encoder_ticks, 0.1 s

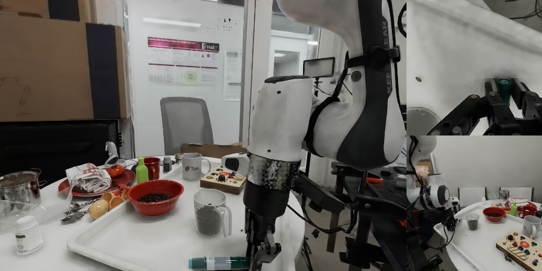R joints 29 43 -15 -146 -34 197 26, 378 143 20, 10 4 -99, -43 90 -1, 19. Camera 335 482 322, 40 -90 -18, -92 -40 1
2382,2541,1880,390,1659,4293,2348,19

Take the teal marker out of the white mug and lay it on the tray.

2382,2541,1880,390,1659,4293,2348,32
